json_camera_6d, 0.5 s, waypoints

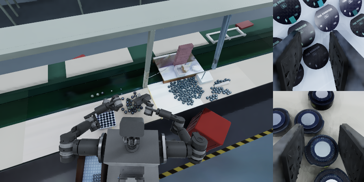R 12 60 1433, -35 -17 92, 88 -40 25, 30. L -273 182 1350, -35 44 83, -91 -37 -18, 23. Camera 1278, 1 -52 -86
{"right": {"position": [0.012, 0.060, 1.433], "rotation": [-0.324, -0.900, -0.291, 0.881, -0.399, 0.255], "gripper": 0.030}, "left": {"position": [-0.273, 0.182, 1.350], "rotation": [-0.225, 0.816, -0.533, -0.910, -0.371, -0.185], "gripper": 0.023}}

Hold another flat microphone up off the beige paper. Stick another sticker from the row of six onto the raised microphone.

{"right": {"position": [0.011, 0.049, 1.409], "rotation": [-0.230, -0.939, -0.255, 0.879, -0.313, 0.361], "gripper": 0.019}, "left": {"position": [-0.271, 0.174, 1.324], "rotation": [-0.232, 0.817, -0.527, -0.948, -0.312, -0.067], "gripper": 0.018}}
